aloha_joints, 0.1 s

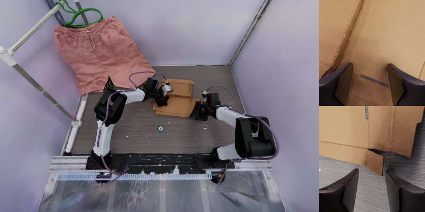R joints 4 84 35 -14 -17 21, 274 -222 26, 42 33 -84, -12 -90 -41, 39. L joints -32 127 82 -2 32 30, 405 -43 21, 20 -76 -61, -97 -25 0, 55. Camera -116 -7 855, 49 1 -87, -1 -100 -1
[-0.566, 2.223, 1.433, -0.027, 0.567, 0.521, 0.61, 0.068, 1.470, 0.619, -0.238, -0.298, 0.366, 0.43]

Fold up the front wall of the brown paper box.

[-0.593, 2.225, 1.410, -0.038, 0.565, 0.538, 0.61, 0.062, 1.435, 0.658, -0.272, -0.289, 0.374, 0.44]
